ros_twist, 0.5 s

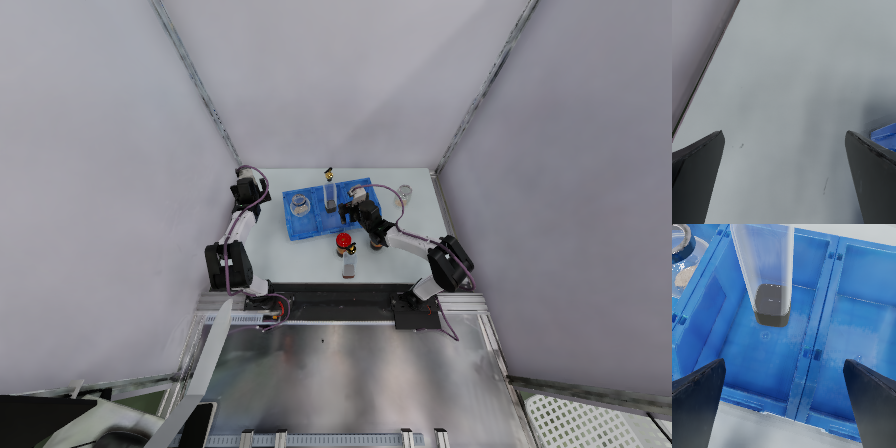R 366 -30 186, 84 45 -30, 47 -88 1, 87. L 428 396 193, 83 31 -46, 35 -94 -1, 87. Camera -196 20 977, 52 1 -86, 1 -100 0

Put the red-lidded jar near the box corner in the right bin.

right_twist: {linear: {x: -0.081, y: -0.096, z: 0.002}, angular: {x: -0.09, y: 0.21, z: -0.10}}
right_gripper: {position: 0.087}
left_twist: {linear: {x: 0.000, y: 0.000, z: 0.000}, angular: {x: 0.00, y: 0.00, z: 0.00}}
left_gripper: {position: 0.088}
